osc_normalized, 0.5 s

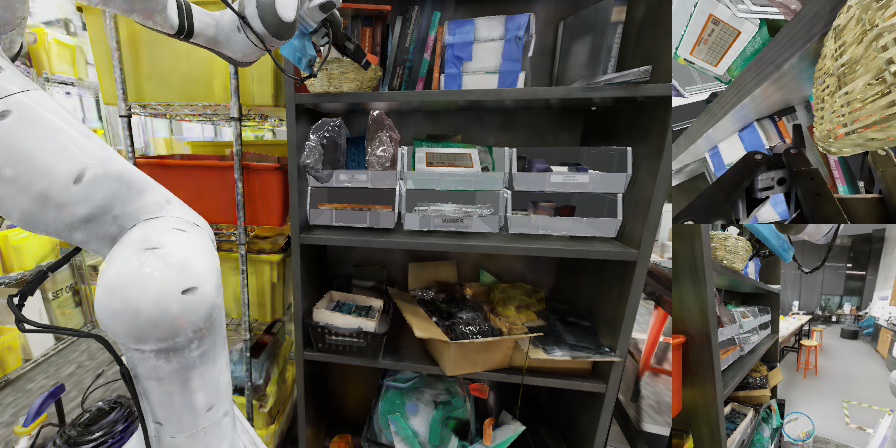R 534 197 447, 91 3 -42, 18 88 45, 34. Camera -98 -392 277, 66 71 -26, 73 -68 0

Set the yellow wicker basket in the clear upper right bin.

[0.002, 0.000, 0.000, 0.000, 0.000, 0.000, 0.24]
